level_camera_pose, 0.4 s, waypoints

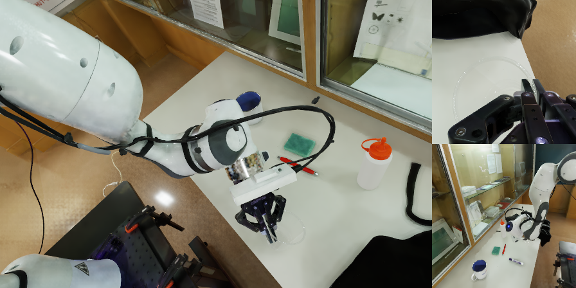R -75 606 137, 14 71 -69, -91 -19 -38, 8. Camera 700, -28 77 57, 94 34 0
R481652284514571431409481462008

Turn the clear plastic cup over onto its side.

R491648285515571431466438429000
